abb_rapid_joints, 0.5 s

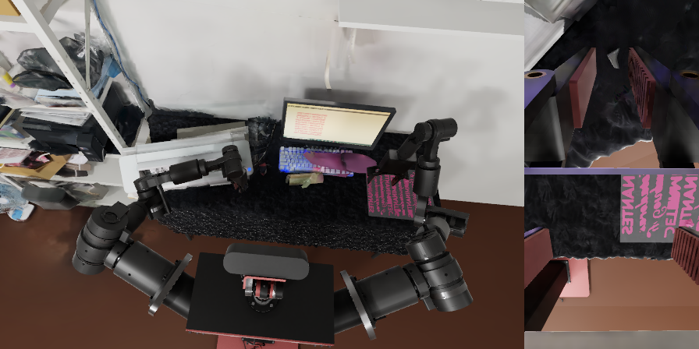R joints -69 61 126 -111 44 142 16, 446 -431 213, 2 1 -100, 0 -100 -1, 86. L joints 36 85 -45 -78 -44 95 -43, 448 144 37, 7 -3 -100, -49 -87 -1, 25. Camera -160 6 1352, 46 3 -89, 9 -100 2
T_ROB_R: MoveAbsJ [-69.0,61.3,125.7,-111.4,44.4,142.2,15.7], vmax, fine, tool0;
T_ROB_R: g_MoveTo 85.6;
T_ROB_L: MoveAbsJ [35.6,85.0,-44.8,-77.8,-44.2,95.1,-42.7], vmax, fine, tool0;
T_ROB_L: g_MoveTo 25.2;

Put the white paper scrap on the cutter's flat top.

T_ROB_L: MoveAbsJ [35.7,85.2,-44.7,-76.4,-44.5,94.2,-41.4], vmax, fine, tool0;
T_ROB_L: g_MoveTo 26.0;
